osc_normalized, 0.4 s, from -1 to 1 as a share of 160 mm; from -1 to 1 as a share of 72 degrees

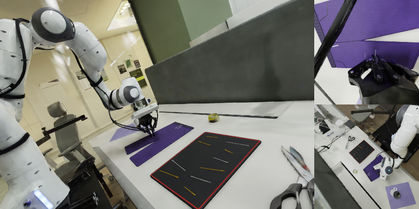R 518 144 20, 0 0 -100, -96 28 0, 12. Camera 167 -677 353, 48 86 -20, 77 -52 -37

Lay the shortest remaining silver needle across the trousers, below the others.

[0.110, -0.293, 0.142, 0.000, -0.003, 0.020, 0.32]
